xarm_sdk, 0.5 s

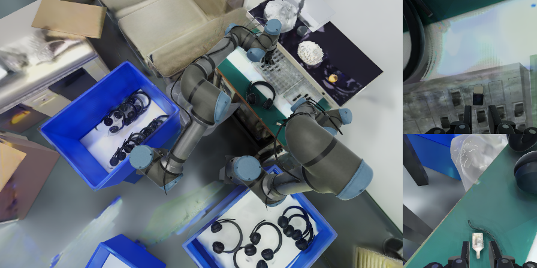R 298 -493 46, 11 56 -82, 98 -20 0, 25. L 662 -353 83, 8 -15 -99, 86 51 -1, 22. Camera -88 -43 1135, 24 2 -97, 10 -99 0
right.set_servo_cartesian([298.1, -492.7, 46.2, -179.8, -34.7, 78.1])
right.set_gripper_position(239)
left.set_servo_cartesian([661.6, -352.5, 82.9, -179.6, 9.8, 120.8])
left.set_gripper_position(209)

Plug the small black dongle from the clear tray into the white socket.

right.set_servo_cartesian([301.9, -473.8, 23.2, -179.7, -34.7, 78.1])
right.set_gripper_position(240)
left.set_servo_cartesian([664.5, -359.0, 55.3, -179.6, 9.7, 120.9])
left.set_gripper_position(211)
